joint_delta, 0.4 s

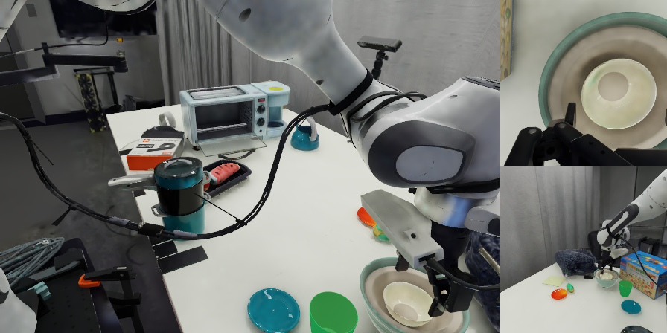R joints -9 41 -15 -94 15 134 -11, 641 -254 97, 1 1 -100, 32 95 1, 86. Camera 237 -435 519, 40 78 -47, 89 -45 0

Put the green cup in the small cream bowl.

R527284487210445577394501
